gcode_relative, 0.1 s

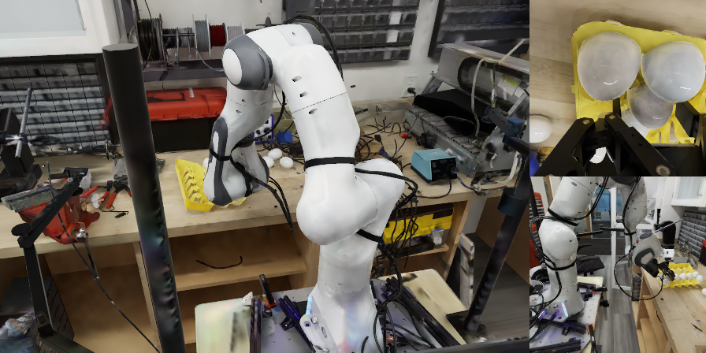R 566 216 45, 57 15 -81, -28 96 -2, 60. Camera -585 289 772, 84 -17 -51, -20 -98 0

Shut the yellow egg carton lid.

G91 G1 X-0.1 Y0.2 Z12.7 A0.0 B0.0 C0.0 S59.0
